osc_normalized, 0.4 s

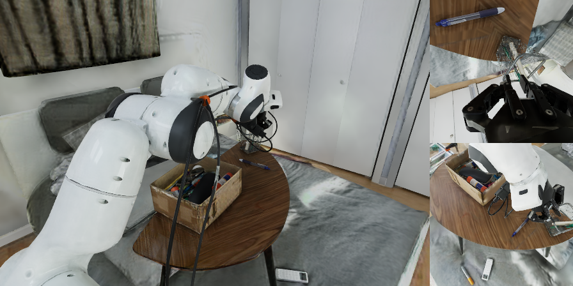R 865 98 141, 54 26 -80, 9 93 36, 26. Camera -49 -351 583, 72 53 -45, 57 -82 -5

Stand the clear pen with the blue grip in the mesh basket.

[-0.113, -0.117, -0.112, 0.349, 0.399, -0.473, 0.29]
